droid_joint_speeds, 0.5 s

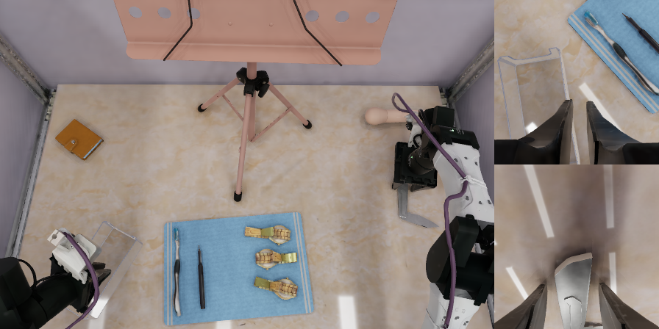R joints -12 142 121 -60 0 -3, 472 -402 14, 15 -3 -99, -16 -99 0, 45. L joints 13 51 44 -41 37 33, 244 273 184, 65 -47 -60, -58 -81 1, 12. Camera 148 -6 929, 38 0 -92, 0 -100 -1

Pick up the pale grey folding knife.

[0.00, 0.00, 0.00, 0.00, -0.01, 0.00, 0.85, 0.00, 0.00, 0.00, 0.00, 0.00, 0.00, 0.87]
